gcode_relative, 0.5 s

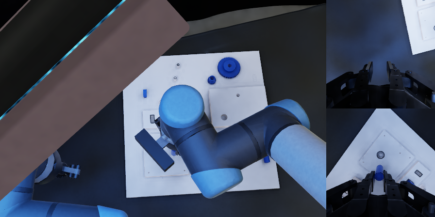R 404 -36 106, 0 0 -100, 91 42 0, 15. L 407 226 198, 9 -4 -100, -46 -89 0, 27. Camera 186 61 1058, 31 -9 -94, -29 -96 0

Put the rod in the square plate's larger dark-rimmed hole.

T1 G91 G1 X-4.0 Y13.1 Z-26.8 A0.0 B0.2 C3.3 S0.0
T2 G91 G1 X0.0 Y0.0 Z0.0 A0.0 B0.0 C0.0 S26.9
